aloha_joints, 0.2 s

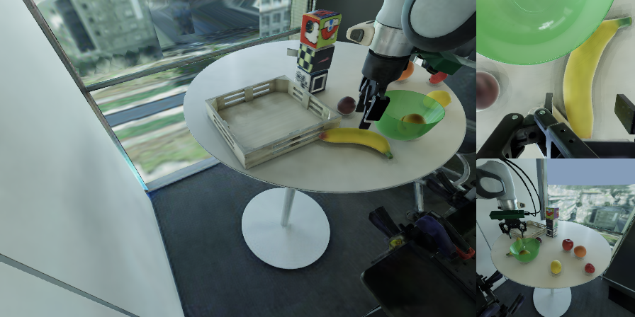R joints 6 0 3 -146 2 148 -42, 451 73 81, 1 0 -100, -78 63 0, 66. Camera 162 535 449, 63 -26 -73, -45 -89 -7
[0.108, 0.004, 0.050, -2.553, 0.033, 2.580, -0.739, 0.75]

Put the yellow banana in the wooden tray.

[0.109, 0.036, 0.051, -2.547, 0.027, 2.600, -0.733, 0.75]
